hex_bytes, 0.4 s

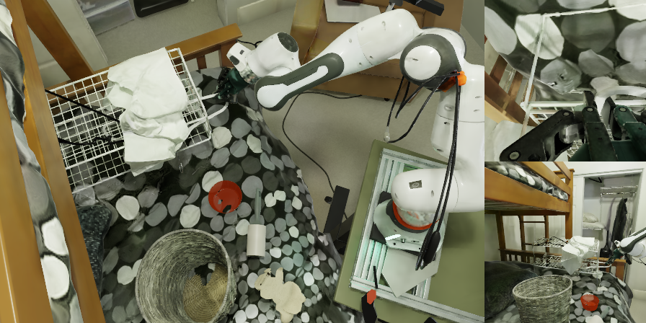R -88 1078 666, -63 78 -1, 20 15 -97, 12. Camera 1291, 0 93 36, 100 0 0

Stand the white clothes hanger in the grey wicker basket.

7355CA58E94676F5CCFFA
